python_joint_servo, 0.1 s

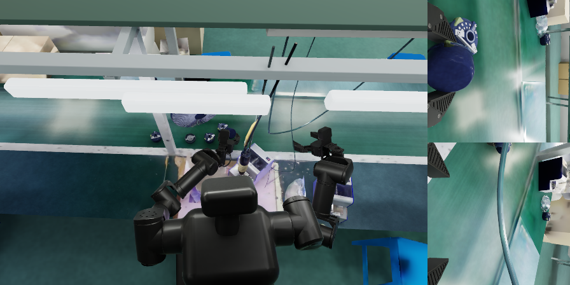R joints 2 -23 -35 -120 10 56 67, 488 -451 156, 77 29 -57, 37 -93 2, 108. L joints -37 7 -54 -75 45 26 34, 618 -103 37, 82 -27 -51, -31 -95 0, 69. Camera -128 41 1204, 51 -3 -86, -8 -100 -1
right.servo_j([0.030, -0.402, -0.605, -2.096, 0.183, 0.971, 1.177])
right.gripper.move(0.108)
left.servo_j([-0.654, 0.119, -0.939, -1.302, 0.787, 0.454, 0.589])
left.gripper.move(0.069)

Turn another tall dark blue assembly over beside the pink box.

left.servo_j([-0.683, 0.141, -0.976, -1.317, 0.839, 0.440, 0.614])
left.gripper.move(0.050)
